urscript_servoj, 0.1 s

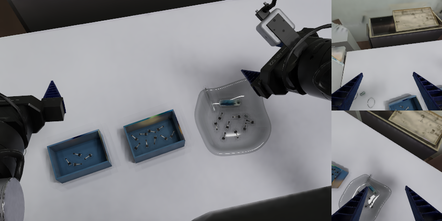R joints -15 -25 -4 -125 -36 89 -105, 426 -203 174, 59 31 -75, 56 -83 9, 76. L joints -8 10 7 -137 15 83 92, 440 221 222, 80 -13 -59, -16 -99 0, 103. Camera 142 36 872, 30 -7 -95, -21 -98 0
servoj([-0.2655, -0.4329, -0.0638, -2.1904, -0.6358, 1.5520, -1.8390]) # right
rq_move(66) # right
servoj([-0.1391, 0.1703, 0.1270, -2.3896, 0.2702, 1.4494, 1.6036]) # left
rq_move(0) # left

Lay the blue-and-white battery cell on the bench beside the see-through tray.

servoj([-0.3179, -0.4875, -0.0259, -2.0949, -0.7076, 1.5767, -1.9514]) # right
rq_move(97) # right
